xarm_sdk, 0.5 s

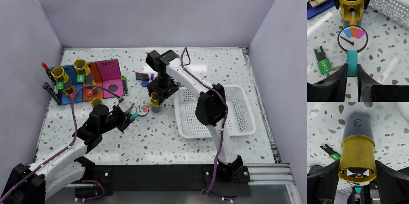R 335 -2 111, -1 3 -100, -75 -66 -1, 56. L 232 112 118, 59 -71 -40, -76 -65 3, 18. Camera -165 19 967, 49 -1 -87, -1 -100 0
right.set_servo_cartesian([334.5, -2.1, 110.8, -179.3, 1.5, -48.6])
right.set_gripper_position(555)
left.set_servo_cartesian([232.4, 112.0, 117.6, 176.4, -66.5, -46.3])
left.set_gripper_position(178)

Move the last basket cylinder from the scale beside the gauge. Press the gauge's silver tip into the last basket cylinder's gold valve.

right.set_servo_cartesian([335.6, -4.8, 104.8, -180.0, 0.6, -48.5])
right.set_gripper_position(421)
left.set_servo_cartesian([233.8, 110.7, 121.1, 176.4, -67.5, -46.0])
left.set_gripper_position(0)
